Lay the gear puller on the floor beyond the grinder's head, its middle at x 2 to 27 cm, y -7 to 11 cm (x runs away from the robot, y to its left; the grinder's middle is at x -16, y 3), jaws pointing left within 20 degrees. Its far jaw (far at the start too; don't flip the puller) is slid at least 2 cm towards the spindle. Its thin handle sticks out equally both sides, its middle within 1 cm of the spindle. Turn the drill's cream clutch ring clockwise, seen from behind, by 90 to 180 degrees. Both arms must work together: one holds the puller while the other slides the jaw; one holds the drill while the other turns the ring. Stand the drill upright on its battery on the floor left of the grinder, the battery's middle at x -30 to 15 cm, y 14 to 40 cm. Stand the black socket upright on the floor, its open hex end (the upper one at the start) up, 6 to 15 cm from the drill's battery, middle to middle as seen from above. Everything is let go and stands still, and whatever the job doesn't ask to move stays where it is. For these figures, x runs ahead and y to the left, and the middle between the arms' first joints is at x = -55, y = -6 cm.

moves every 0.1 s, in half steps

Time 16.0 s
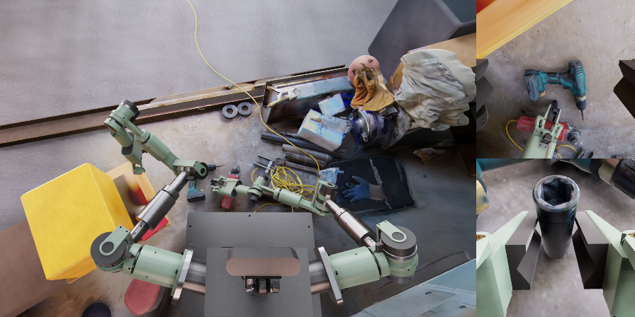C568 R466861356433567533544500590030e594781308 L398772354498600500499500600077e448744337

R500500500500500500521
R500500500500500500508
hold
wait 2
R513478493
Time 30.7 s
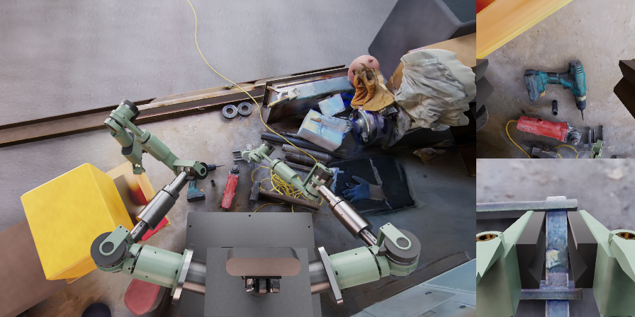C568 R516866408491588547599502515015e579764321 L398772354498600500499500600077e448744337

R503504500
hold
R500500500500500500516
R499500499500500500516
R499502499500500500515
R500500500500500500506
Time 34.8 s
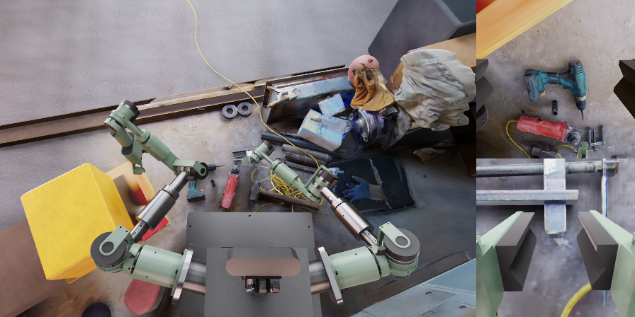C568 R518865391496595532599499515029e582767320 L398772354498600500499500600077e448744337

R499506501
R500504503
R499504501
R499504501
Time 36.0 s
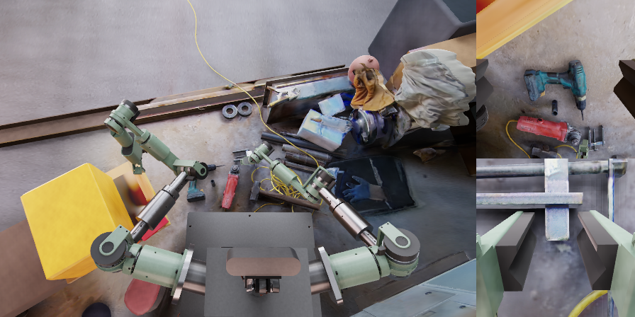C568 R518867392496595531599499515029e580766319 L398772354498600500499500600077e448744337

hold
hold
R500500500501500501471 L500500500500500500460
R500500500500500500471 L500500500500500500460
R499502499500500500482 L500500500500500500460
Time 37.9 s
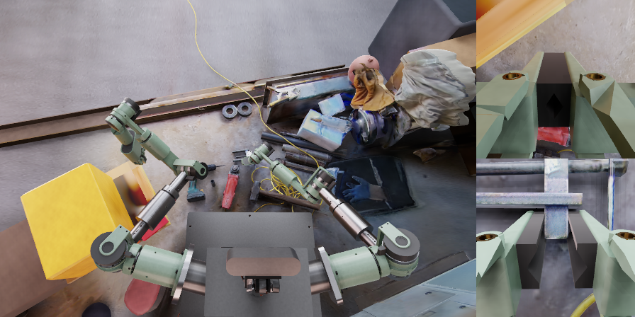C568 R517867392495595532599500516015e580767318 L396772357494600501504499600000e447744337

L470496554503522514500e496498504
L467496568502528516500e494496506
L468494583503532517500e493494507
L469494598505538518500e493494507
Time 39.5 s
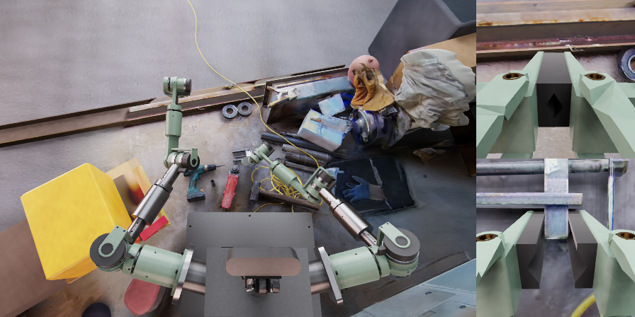C568 R517867392495595532599500516015e580767318 L427791455497589546599496514000e439738343

L661580549505544483500e485486510
L660582527505540480500e485486510
L656578509505534477500e487490507
L647576489504528476500e486488509
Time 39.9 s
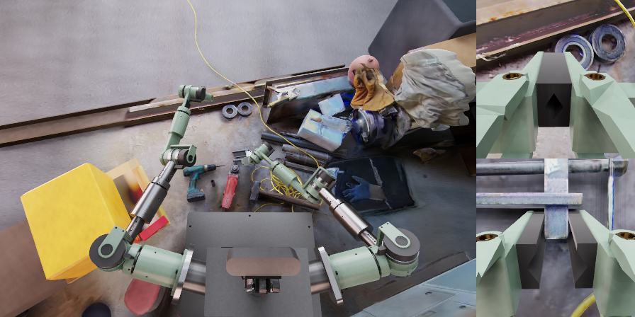C568 R517867392495595532599500516015e580767318 L467810462527584547596479481000e435735345

L635572475502522474500e485490507
L622576460498518476500e485484510
L605566451498512476500e487486510
L591560446497506477500e489494506
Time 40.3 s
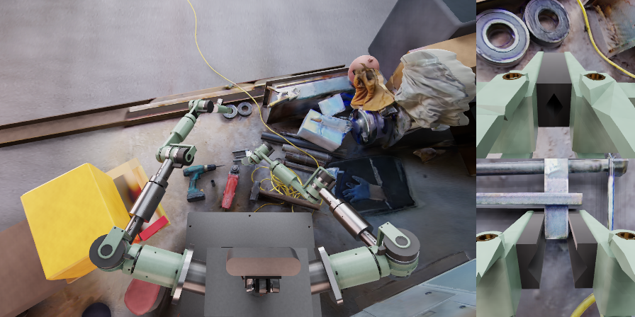C568 R517867392495595532599500516015e580767318 L492826453547578542588463470000e432732347

L575562439495502479500e483494506
L563556438495500482500e486492506
L541552443494494483500e487494504
L527552440494492489500e489490506
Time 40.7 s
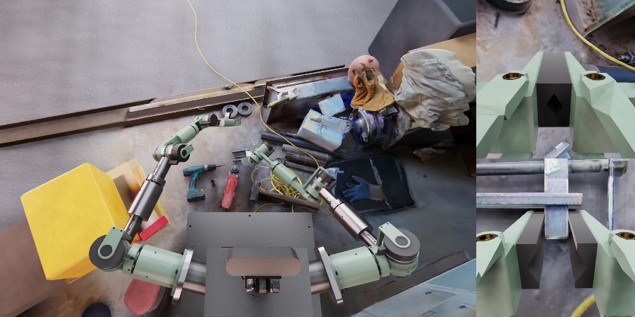C568 R517867392495595532599500516015e580767318 L504838439556572540583451473000e429731348

L516548440493490490500e489488506
L505544443493490493500e489490506
L496544446493488496500e490492504
L491540449496490499500e492492503
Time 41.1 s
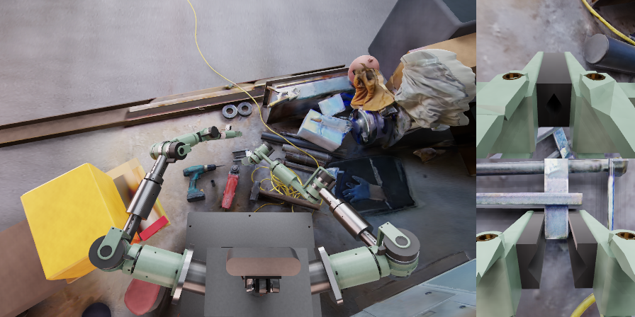C568 R517867392495595532599500516015e580767318 L505848427556572541582446482000e427729349

L485534455494490500500e492492503
L484528459494490500500e494494503
L484524465496494501500e494496503
L485520472496494501500e496496501
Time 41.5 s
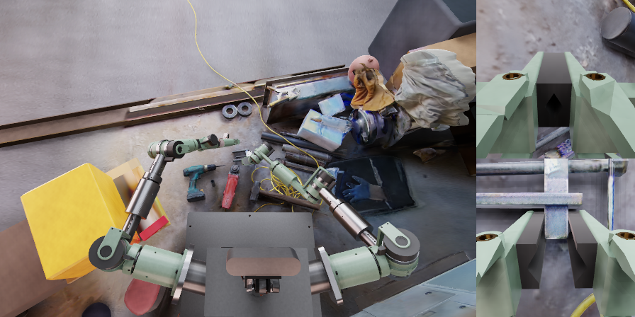C568 R517867392495595532599500516015e580767318 L501854418553574541583446489000e426728350

L490514482e499498501
L493508490499498501500e499500501
L496502496e503498500
hold
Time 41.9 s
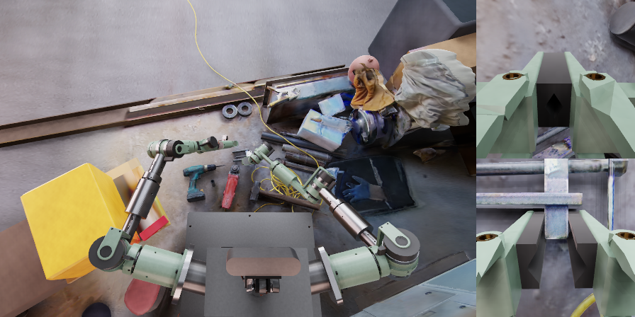C568 R517867392495595532599500516015e580767318 L499856416552575542584447491000e425727350

hold
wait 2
L501512501
L501522501
L499528499
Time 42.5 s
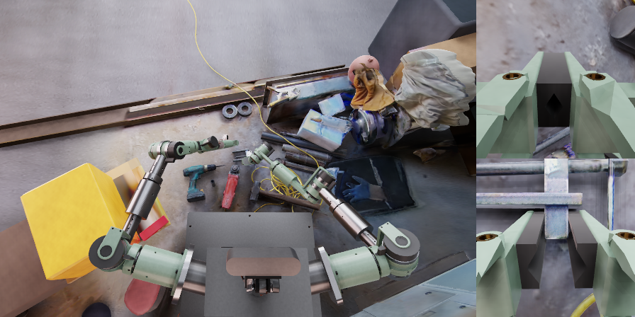C568 R517867392495595532599500516015e580767318 L500856418552574542584446491000e426729350

L499528499
L500528497
L501524499
L500516500
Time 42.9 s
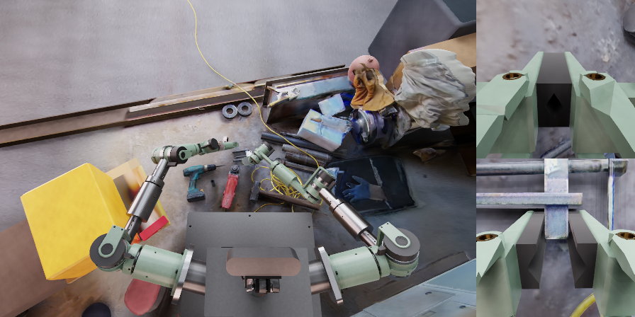C568 R517867392495595532599500516015e580767318 L500862417552574542584446491000e427735347

L500512492
L501512487
L500508494
L503504489
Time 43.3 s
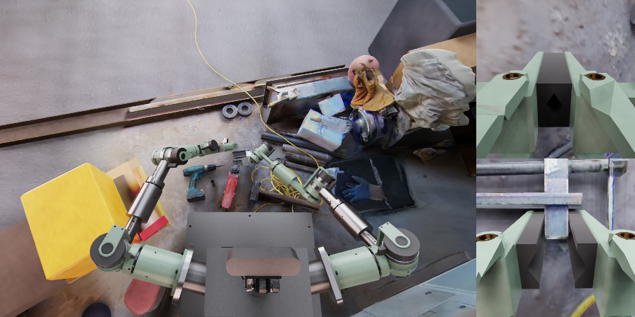C568 R517867392495595532599500516015e580767318 L500865416552575542584447490000e427737346

L503500486
L503500489
L501500490
L501500490
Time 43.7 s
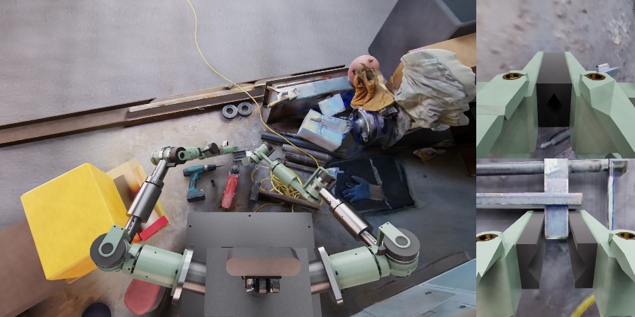C568 R517867392495595532599500516015e580767318 L500866412551575542584447491000e426737347

L501498493
L501498493
L501500493
L501500493
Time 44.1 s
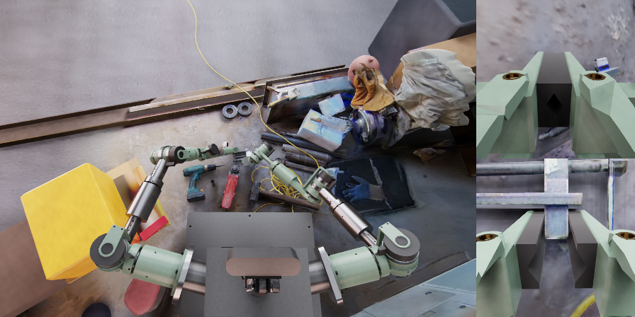C568 R517867392495595532599500516015e580767318 L500866411551575542584447491000e426736347

L501500493
L501500496
L501500496
L501500493
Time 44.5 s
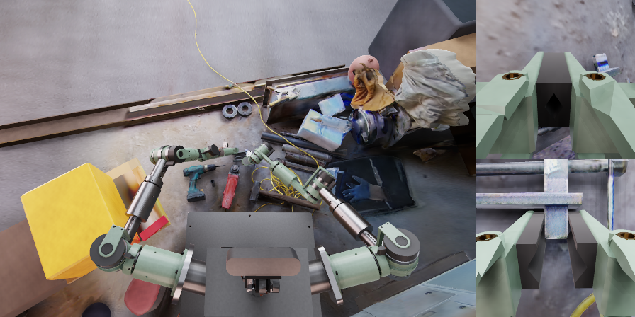C568 R517867392495595532599500516015e580767318 L500866410551575542584447491000e425736347

L501500493
L501500496
L501500496
L501500496
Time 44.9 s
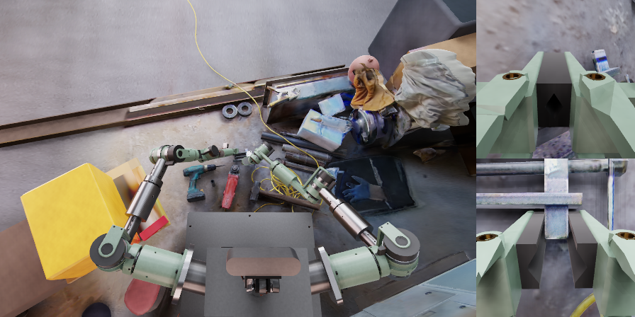C568 R517867392495595532599500516015e580767318 L500866409551575542584447491000e425736347

L501500496
L501500493
L500500494
L501500496
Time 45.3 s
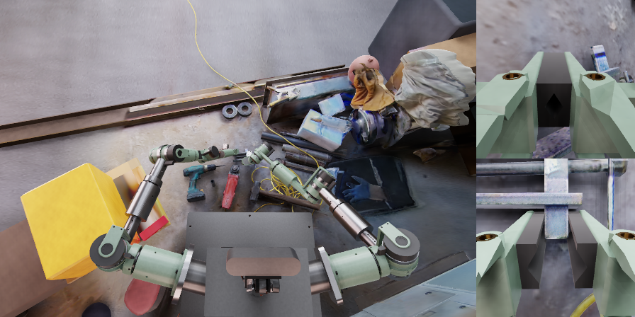C568 R517867392495595532599500516015e580767318 L500865408551575542584447491000e425735348

L501500496
hold
hold
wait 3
R500500500500500500514
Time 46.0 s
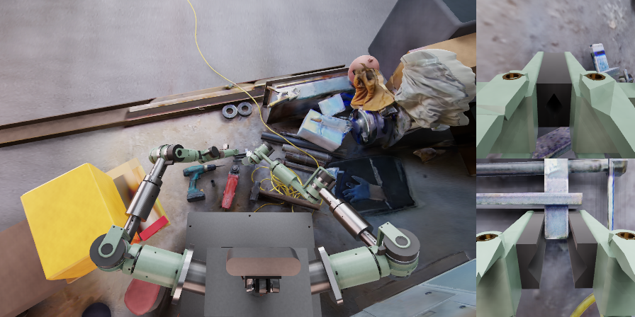C568 R517867392495595532599500516015e580767318 L500865408551575542584447491000e425735348

R500500500500500500514
R500500500500500500513
R500500500500500500506
hold
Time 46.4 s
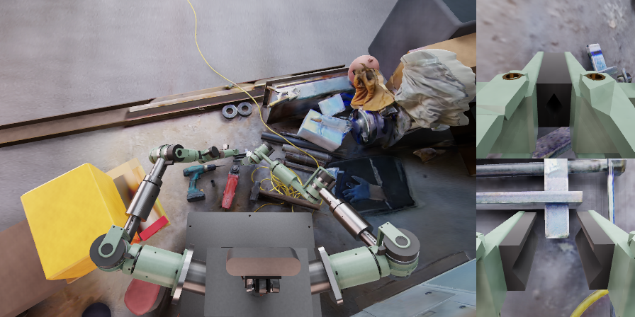C568 R517867392495595532599500516027e581767318 L500865407551575542584447491000e425735348

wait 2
R501482493
R504464487
R515446487507500501500
R532436487517500503500
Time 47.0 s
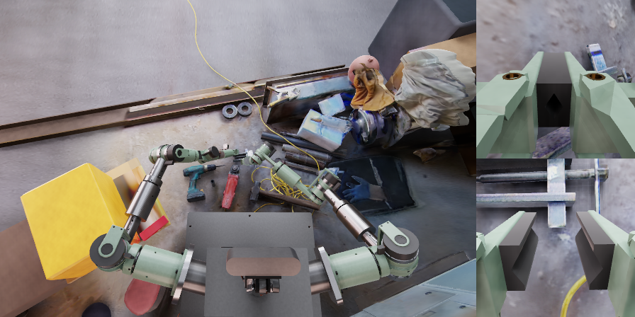C568 R519857390494593536599501516027e588771317 L500865407551575542584447491000e425735348

R545426488524500504500
R552422489528500505500
R531456494517498503500
R508492497
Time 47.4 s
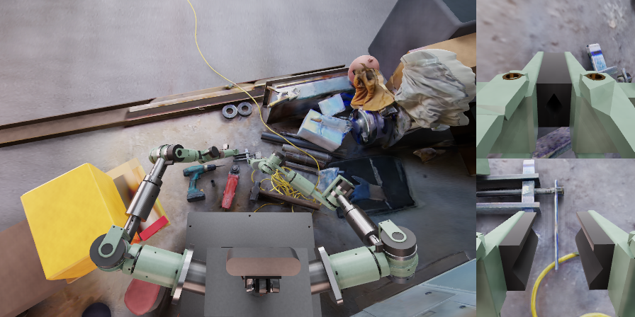C568 R527847388492587549599500515027e603779313 L500865407551575542584447491000e425735348

hold
hold
hold
R501520484e501510487
R506558453e511528463
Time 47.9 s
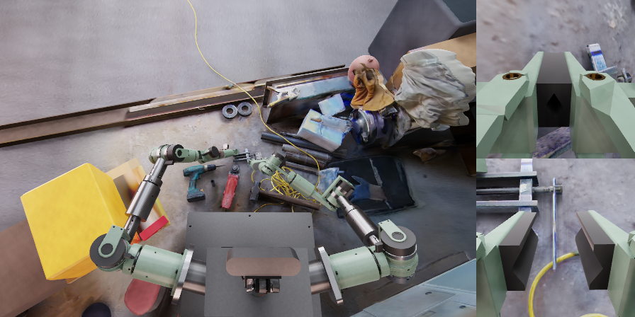C568 R528849386492587549599500516027e604780312 L500865407551575542584447491000e425735348

R505564446e515530459
R502532472e507514479
R500506494
hold
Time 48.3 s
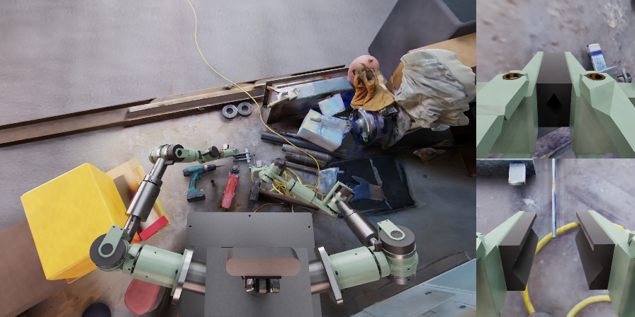C568 R529857380493587548599499516027e605783307 L500865407551575542584447491000e425735348

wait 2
R500506503
R499512507
R499512507
R499512507
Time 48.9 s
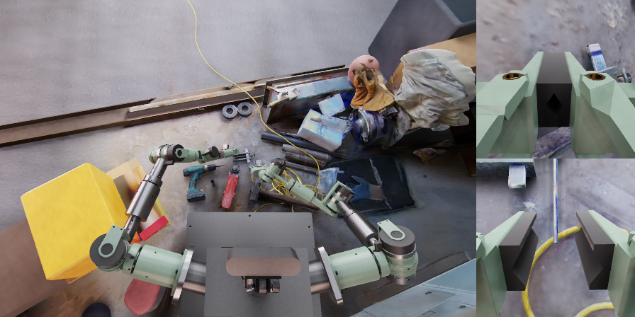C568 R528858381492587549599500515027e605783307 L500865407551575542584447491000e425735348

R497510506
R499508504
R499508504
R499508504
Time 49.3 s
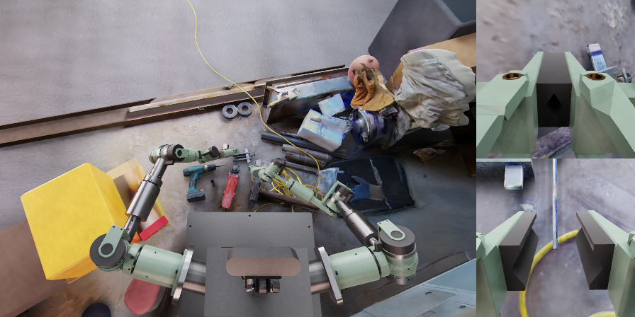C568 R528860382492587549599500515027e604783307 L500865407551575542584447491000e425735348

R499506504
R499506504
R500506503
R499504501
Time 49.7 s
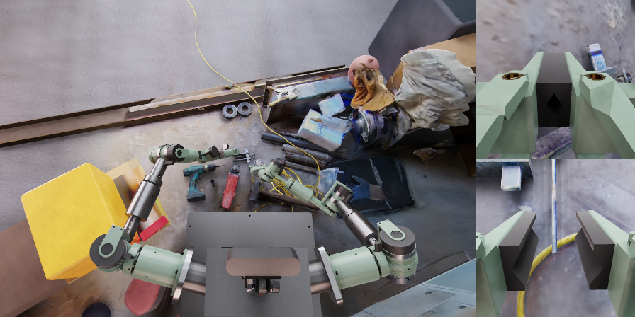C568 R528862383492587549599500515027e604783308 L500865407551575542584447491000e425735348

R497504503
R497504503
R500504503
R500504503e504494510
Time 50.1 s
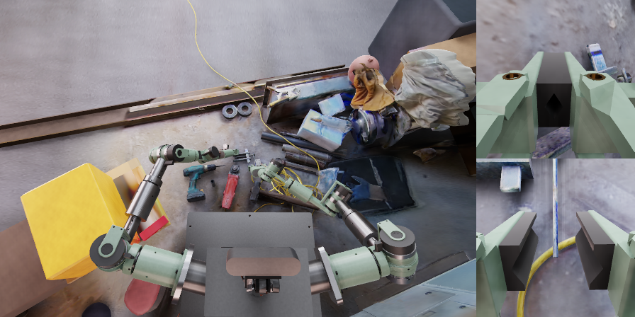C568 R528862384492587549599500516027e603783308 L500865407551575542584447491000e425735348

R499504501e504494510
R499502501
R500504503
R500504503
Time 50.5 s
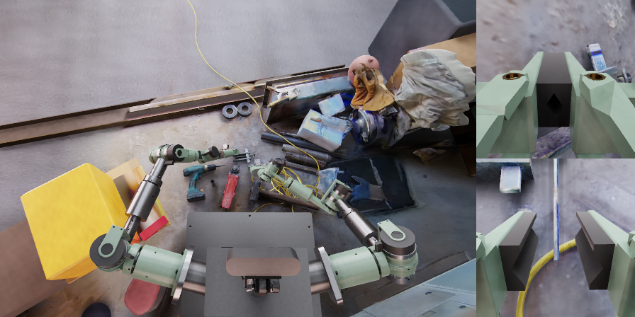C568 R528863384492587549599500516027e603782309 L500865407551575542584447491000e425735348

R499504501
R499504501
R499504501
hold
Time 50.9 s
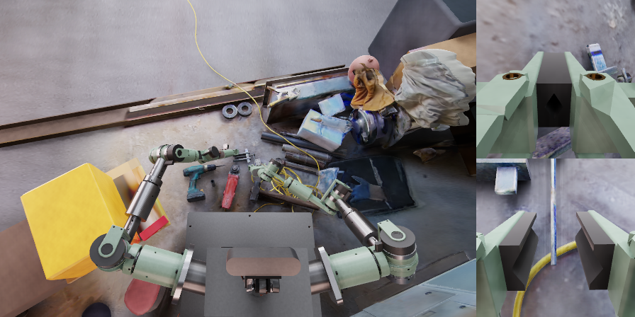C568 R528864385493587549599499516027e603782309 L500865407551575542584447491000e425735348

hold
hold
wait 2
R501500501500498500473
R500500500500498500473
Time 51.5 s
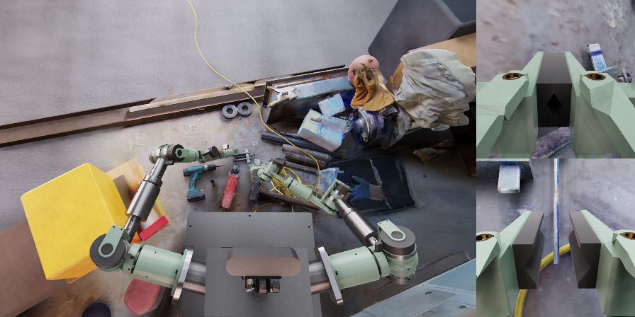C568 R528864385492587549599500516017e603782309 L500865407551575542584447491000e425735348

R499500499500500500483
hold
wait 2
R500502508
R497502517
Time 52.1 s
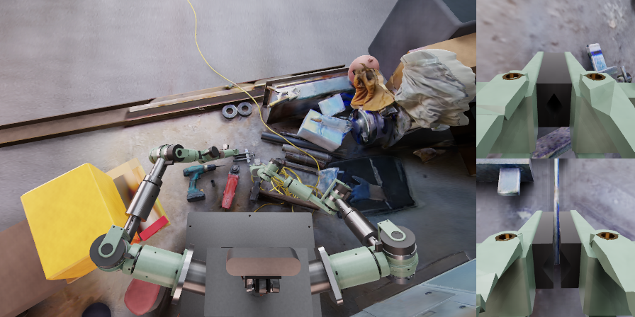C568 R528864386492587549599500517003e603782310 L500865407551575542584447491000e425735348

R496500516
R497502514
R497502514
R497502514
